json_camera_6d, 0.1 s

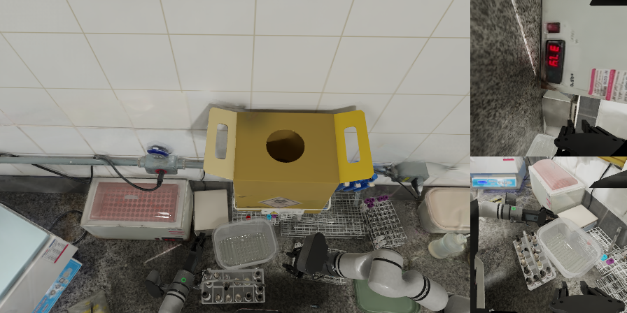R 159 306 970, -49 22 84, 40 -80 44, 28. L -110 278 1117, 29 -64 71, -5 -75 -65, 20. Camera 1200, -1 -48 -88
{"right": {"position": [0.159, 0.306, 0.970], "rotation": [-0.774, -0.555, -0.306, 0.402, -0.803, 0.439], "gripper": 0.028}, "left": {"position": [-0.110, 0.278, 1.117], "rotation": [-0.955, -0.152, 0.254, -0.053, -0.755, -0.654], "gripper": 0.020}}

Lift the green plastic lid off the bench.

{"right": {"position": [0.162, 0.307, 0.970], "rotation": [-0.773, -0.559, -0.299, 0.408, -0.800, 0.441], "gripper": 0.030}, "left": {"position": [-0.110, 0.278, 1.116], "rotation": [-0.955, -0.154, 0.253, -0.052, -0.754, -0.655], "gripper": 0.021}}
